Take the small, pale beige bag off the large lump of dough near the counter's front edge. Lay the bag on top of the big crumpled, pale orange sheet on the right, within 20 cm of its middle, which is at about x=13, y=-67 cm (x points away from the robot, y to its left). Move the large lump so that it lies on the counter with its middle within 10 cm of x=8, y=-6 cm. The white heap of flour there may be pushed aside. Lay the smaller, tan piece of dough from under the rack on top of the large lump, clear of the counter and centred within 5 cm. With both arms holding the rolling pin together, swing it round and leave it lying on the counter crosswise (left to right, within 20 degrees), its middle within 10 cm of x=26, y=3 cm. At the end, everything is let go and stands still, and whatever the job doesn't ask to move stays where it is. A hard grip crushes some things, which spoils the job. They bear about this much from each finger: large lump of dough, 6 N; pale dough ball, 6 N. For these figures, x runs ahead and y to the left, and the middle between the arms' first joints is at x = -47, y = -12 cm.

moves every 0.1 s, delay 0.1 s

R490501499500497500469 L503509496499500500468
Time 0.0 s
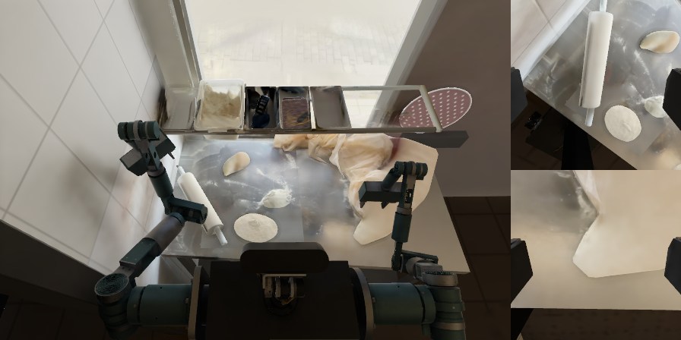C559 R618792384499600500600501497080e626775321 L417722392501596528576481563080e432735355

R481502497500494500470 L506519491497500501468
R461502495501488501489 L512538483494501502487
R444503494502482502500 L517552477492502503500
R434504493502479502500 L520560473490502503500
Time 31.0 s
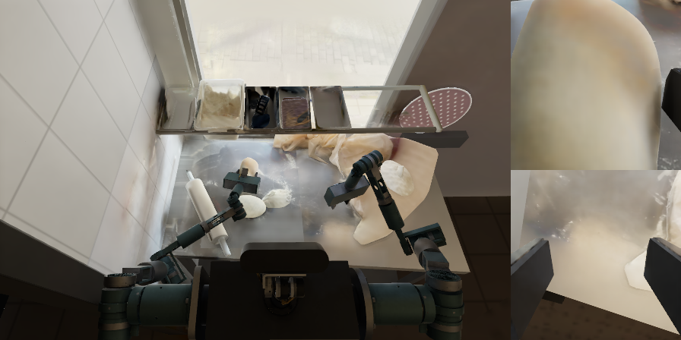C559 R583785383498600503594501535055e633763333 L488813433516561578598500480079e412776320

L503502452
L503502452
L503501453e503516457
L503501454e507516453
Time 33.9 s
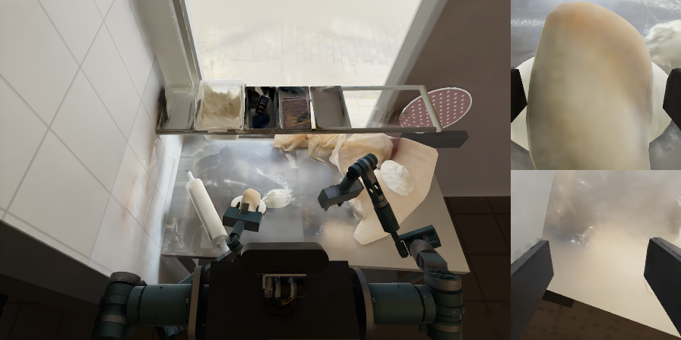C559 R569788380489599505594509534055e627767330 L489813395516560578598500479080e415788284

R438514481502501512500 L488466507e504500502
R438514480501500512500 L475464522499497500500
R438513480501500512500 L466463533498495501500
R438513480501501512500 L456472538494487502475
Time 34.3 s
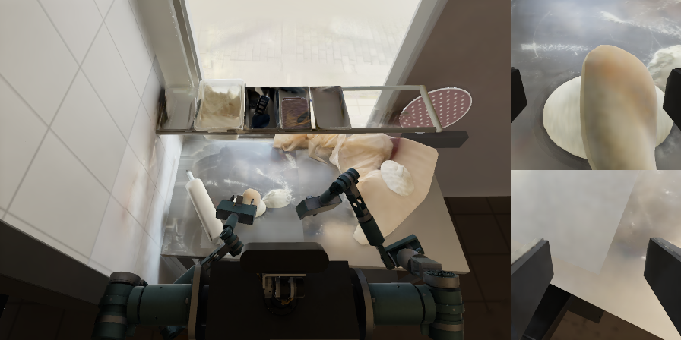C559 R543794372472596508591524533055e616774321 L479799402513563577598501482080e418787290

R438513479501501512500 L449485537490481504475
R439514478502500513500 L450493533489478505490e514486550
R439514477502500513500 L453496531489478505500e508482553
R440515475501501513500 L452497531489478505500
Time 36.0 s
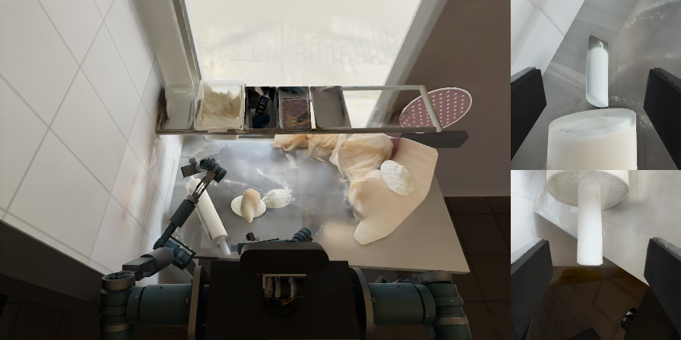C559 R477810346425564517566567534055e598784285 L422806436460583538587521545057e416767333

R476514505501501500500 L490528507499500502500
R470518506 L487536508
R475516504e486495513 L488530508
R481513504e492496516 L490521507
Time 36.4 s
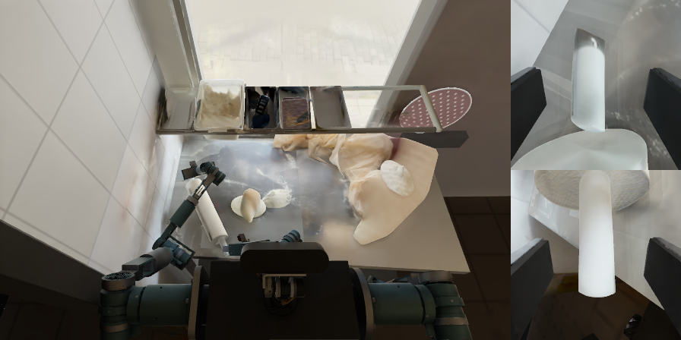C559 R466817348426564518566567534055e592783286 L418819439459583537587523544057e415766334

R487511504 L492515506e492496505
R489509502 L493512505e493496505
R494504501500500500460 L495506503500501501460
R498501500500500500460e502499506 L498502500500500501460
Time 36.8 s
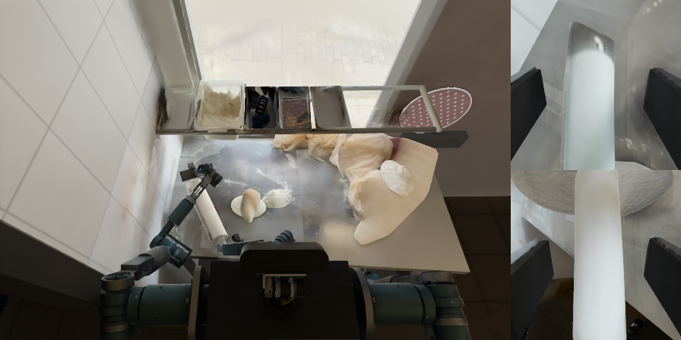C559 R463821349426565518567567534034e589782290 L415824441459583537586523545036e413765335

R500500500500500500465e503500505 L500500500500500500464
R500500501500500500476 L501499501500500500476
R500500500500500500476 L500500500500500500477
R500500500500500500476 L500500500500500500477
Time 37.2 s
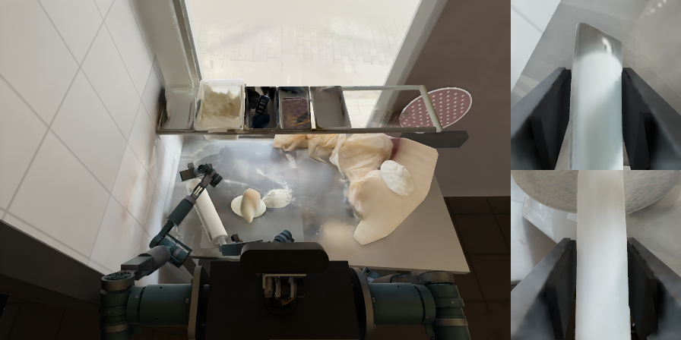C559 R462821349426564518566567534025e589782291 L414824441458583537586524544024e413765335

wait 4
R500496499 L500499499
R500491499499500499490 L500497499499500499490
R501482499497499497490 L500494498497500498490
R502474499496500497490e498496519 L500491497496500497490
R505467504497499495490e498493527 L501489498497498494490
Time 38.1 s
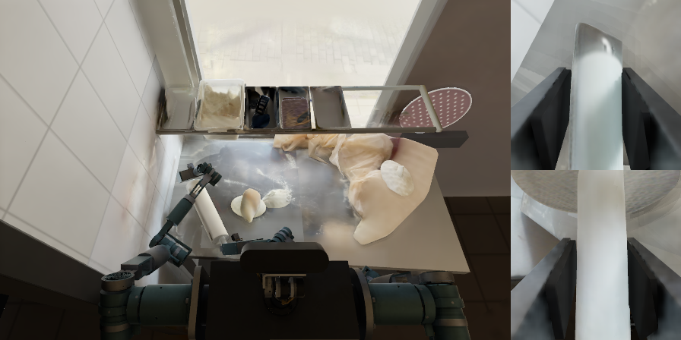C559 R464816347429569515569564533025e588780295 L415824439461586533587523545024e412765336

R509465506497497493490 L502486499498497492490
R511461511498496492490 L502485499498496491490
R514460513499495490490 L502485501499495490490
R516463518501494489490e494476550 L503486503501493488490
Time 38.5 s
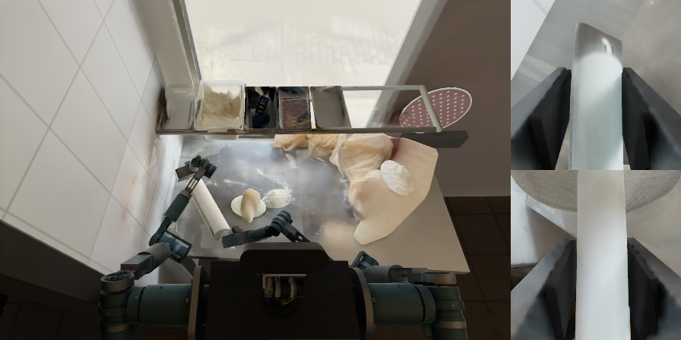C559 R469801351439579508575555537025e585775308 L416818438471591528586512550024e412763337

R518466521502493489490e497472553 L503487503502492487490
R523474524505491488490 L503490504504490487490
R524480525506491488490 L503492505506489488490
R526489527508490488490 L503495505508489488490e495509490
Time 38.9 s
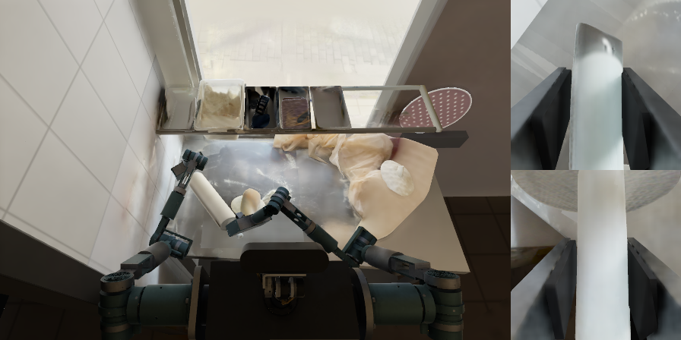C559 R479791359453588505577538551025e584765326 L418814440484594530578493562024e413764336

R527495528509489489490e515476536 L503497505510488489490e495512486
R528497531510488489490e519475535 L502498505510487490490
R530498535512488489490 L503499505511487489490
R529498536512488490490 L503498506511487489490
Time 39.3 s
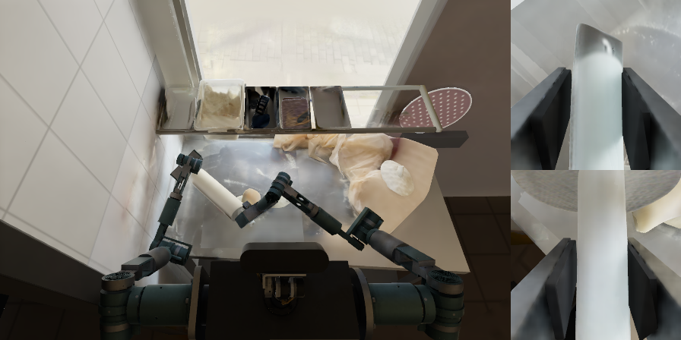C559 R491790372467594511570517569025e589756338 L419813443492590543562471573024e413769330

R529498537511488490490 L504499506511486490490
R528498540511487491490 L504499507512486491490
R528498541512487492490 L504499507512486492490e502511483
R527498542512488493490 L504499506511487493490e500509485
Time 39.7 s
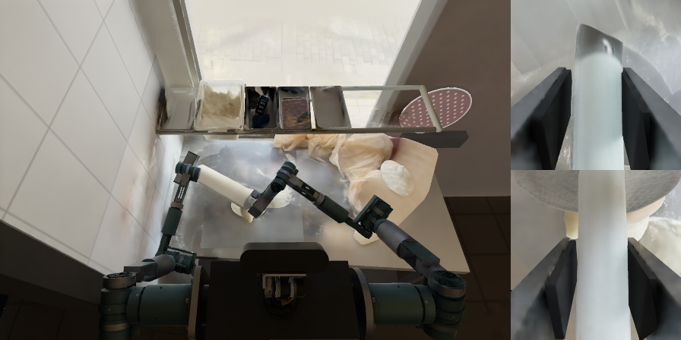C559 R503790388477595521554495584025e596749346 L420813446494583556539450577024e417774323

R525498542511488494490 L503498507510487494490
R523498542510488495490 L503499507510487495490
R522499542509489496490 L504499506510488495490
R520499541508489497490 L504499505508489496490e501504494
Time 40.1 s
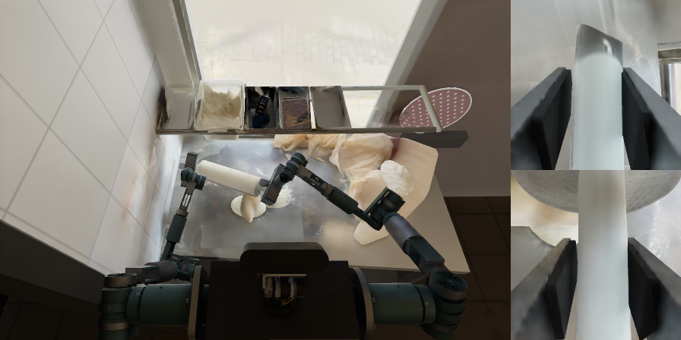C559 R512790405478593531535478591025e604744351 L421812449488574566519436575024e420777318

R518498540507490497490 L504499505507489497490e497502498
R517499539505491498490 L504498505505490499490
R514499537503491499490 L503498504503490500490
R513502534502492501490 L503499504502491501490
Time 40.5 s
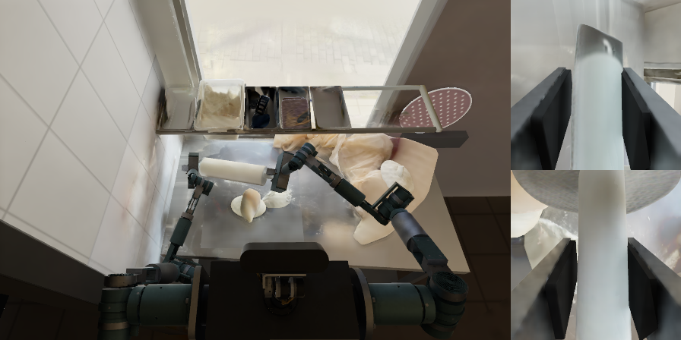C559 R519790421476591534519471594025e608741353 L422812451478569569505430571024e421777318

R512505532501493502490 L504501504501492501490e494495510
R511511530500494502490 L503502503501493502490e488495512
R509513528501494503490 L502502504501494503490
R508516523500496504490 L501504503501495504490
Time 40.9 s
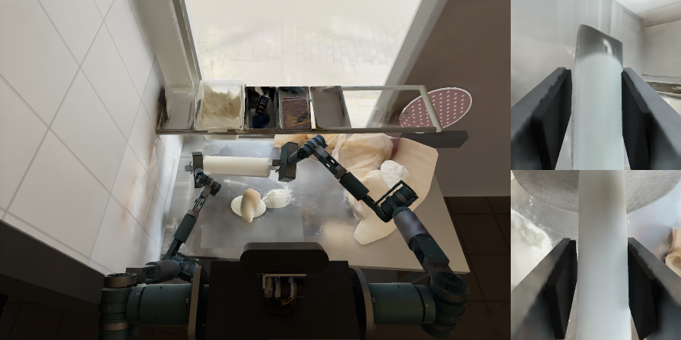C559 R523794434469590532509469595025e609739354 L423814452469567567498429571024e422775321

R507520520500496504490 L502504503501495504490
R505521516500497504490 L502506502500497505490e492494511
R505523513500498505490 L501505502500498505490e488494512
R503523508500500505490e497514493 L500505502501499505490
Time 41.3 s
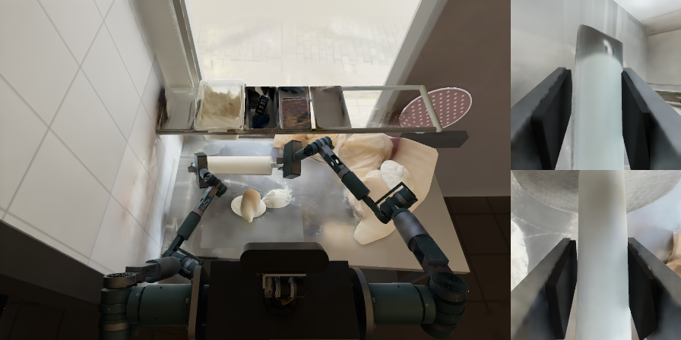C559 R526803441462587530505469595025e609741353 L423817453461565565498429570024e422773324

R503523503500501505490 L500506502501500505490
R501522501499501505490 L500506501500500505490
R501522500499501504490 L500505500500500505490e494496506
R501519500500501504490 L500505501500500504490e492497506
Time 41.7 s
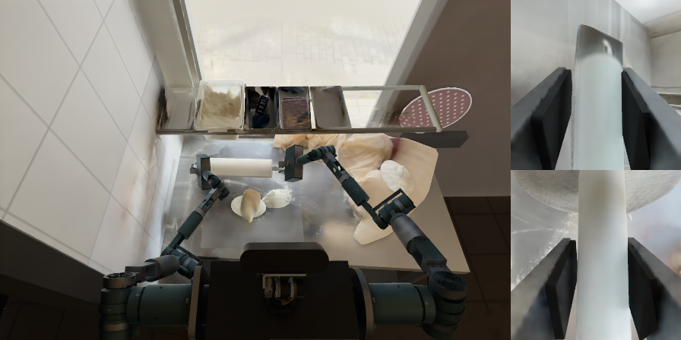C559 R527813442457585530506469595025e608746350 L424820453457562565502428570024e421772326

R500517500500501504490 L500504501501501504490
R500514500500501503490 L500503501501501503490
R500512500500501503490 L499503500
R499509500 L500501501500500502490
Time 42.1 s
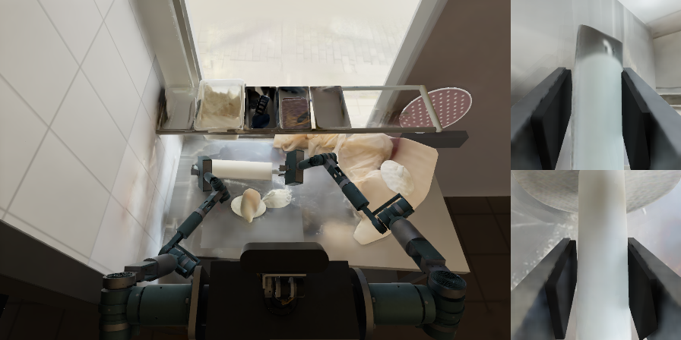C559 R527820441453583531508469595025e608749348 L424822453455560566505428569024e420771328

R500506501 L500500501
R500503501
R499500500499500501490
hold
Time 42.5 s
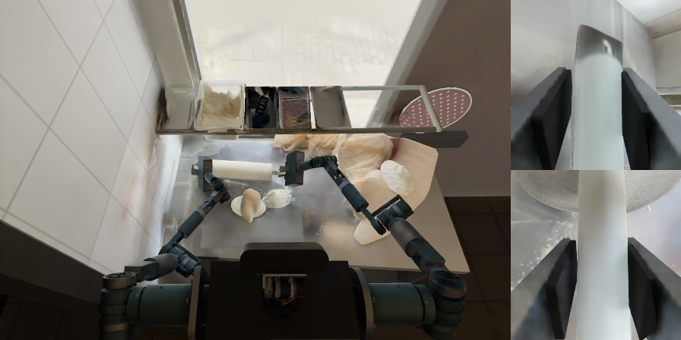C559 R527821442452582531508469595025e607750347 L424822453454559566506428569024e420771328

hold
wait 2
R500501500 L500502500
R500503501 L500503500
R500503500 L500503500
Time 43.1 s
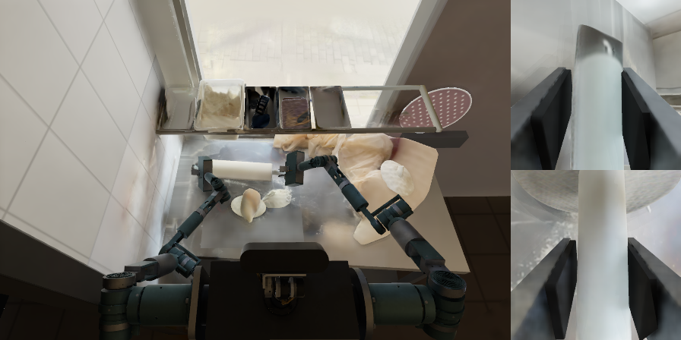C559 R527821442452582531508469595025e607750348 L423822453453559566506428569024e420771328

R500503500 L500503500
R500502500500501501522 L500502499500500501523
R500501500500501501522 L500501500500500501523
R500501500501499499513 L500502500499500500514
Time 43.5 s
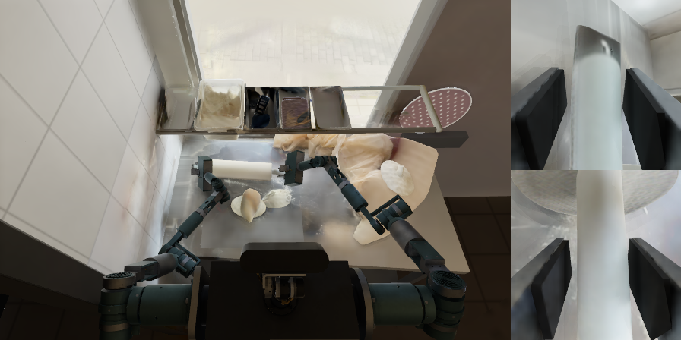C559 R526821442451581531511470595046e607750348 L423822454453558567507427568047e420771328

hold
hold
hold
hold
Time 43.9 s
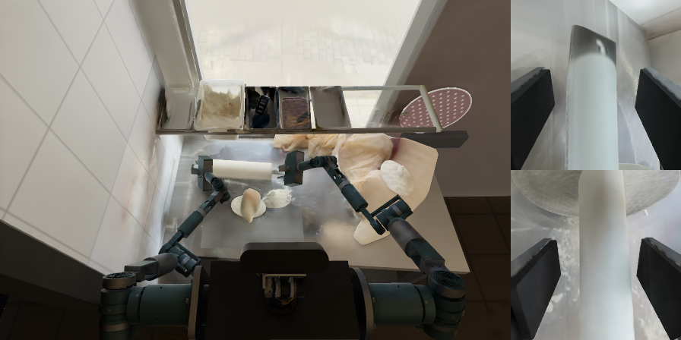C559 R526821442451581531510469595046e607750347 L423822454453558567507427568047e420771328

hold
R505492496 L505494493
R510484493 L510488486
R518470487 L517478474
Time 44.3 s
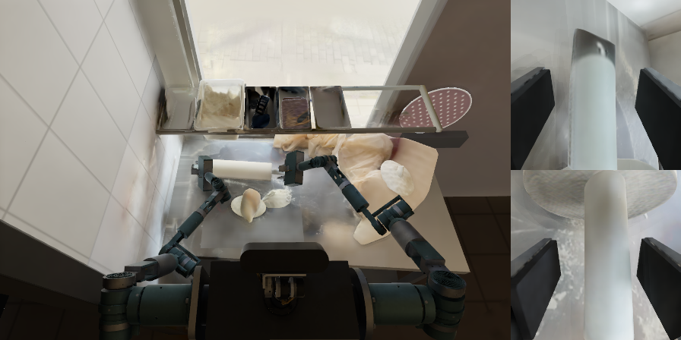C559 R527817441451581532509468594046e612751347 L425819451453558566507428569047e421772325

R523458480 L521469463
R523456476 L521466460
R521457475 L519466461e493511482
R515469482 L513476472e489505492
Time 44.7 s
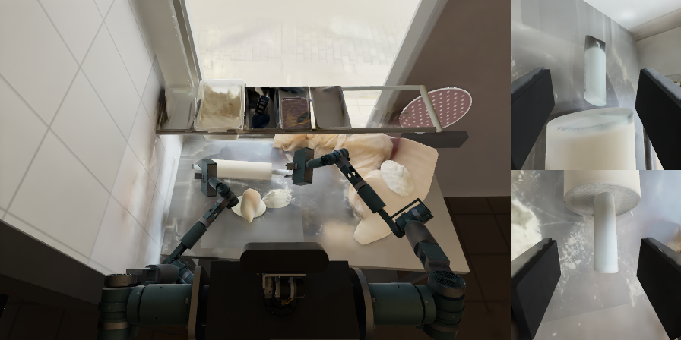C559 R536799431451581531509469595046e625752345 L434805435453558566507428569047e422777318

R510481490e511502495 L507485484
R504492496e502504496 L503493492
R501498499 L502498498
hold
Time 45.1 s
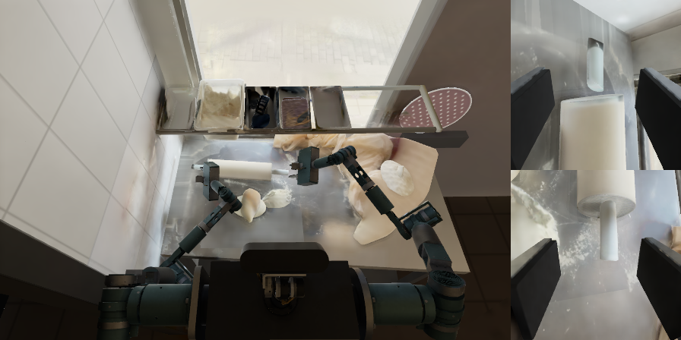C559 R537794428451581531509469595046e630752344 L435801431453558566507427569047e420779316

hold
hold
hold
hold
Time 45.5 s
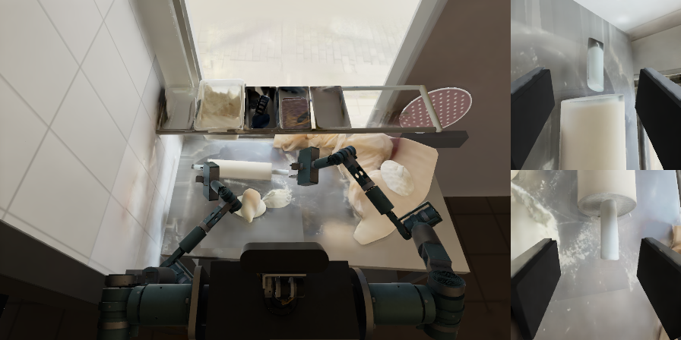C559 R538794428451581531509469595046e630752344 L435801431453558566507427569047e420779316

hold
hold
hold
hold
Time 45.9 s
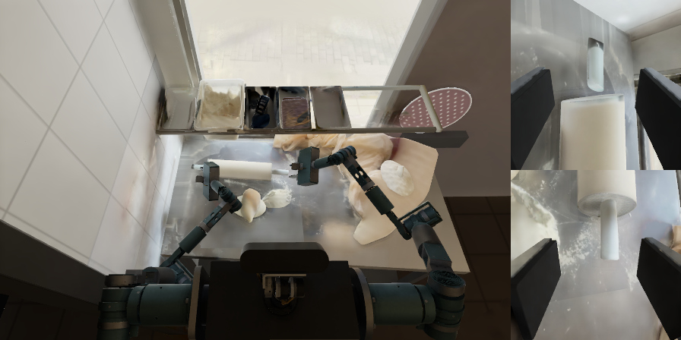C559 R538794428451581531509469595046e630752344 L435801431453558566507427569047e420779316

hold
hold
hold
hold
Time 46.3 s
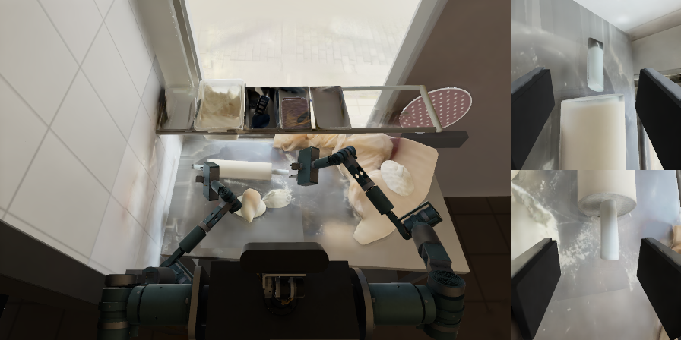C559 R538794428451581531509469595046e630752344 L435801431453558566507427569047e420779316

done
